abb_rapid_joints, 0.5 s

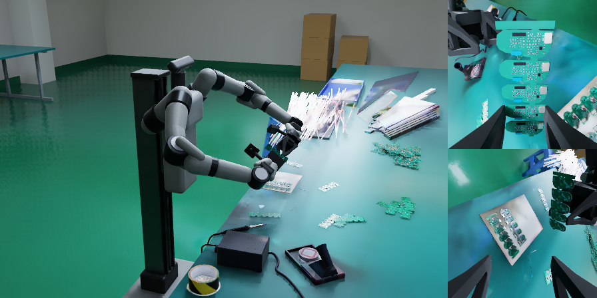R joints -40 54 -49 -95 11 -57 -54, 429 -46 150, -20 89 -40, 54 44 71, 56. L joints -50 56 -60 -80 14 -68 -49, 445 108 145, -14 -90 -42, -57 42 -70, 36. Torso joints 518. Base. Camera 800 -1645 819, -31 89 -34, 94 33 0
T_ROB_R: MoveAbsJ [-40.1,54.2,-49.1,-94.7,10.7,-56.8,-53.8], vmax, fine, tool0;
T_ROB_R: g_MoveTo 56.0;
T_ROB_L: MoveAbsJ [-49.8,55.5,-59.9,-79.7,14.0,-67.5,-49.3], vmax, fine, tool0;
T_ROB_L: g_MoveTo 35.8;
Set_torso [517.7];
Set_base [0.0,0.0,0.0];

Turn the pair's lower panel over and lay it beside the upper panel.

T_ROB_R: MoveAbsJ [-44.9,53.3,-47.3,-89.9,3.7,-63.9,-65.1], vmax, fine, tool0;
T_ROB_R: g_MoveTo 57.7;
T_ROB_L: MoveAbsJ [-53.3,55.7,-55.4,-79.8,3.9,-68.2,-59.2], vmax, fine, tool0;
T_ROB_L: g_MoveTo 0.0;
Set_base [-0.1,0.1,0.0];
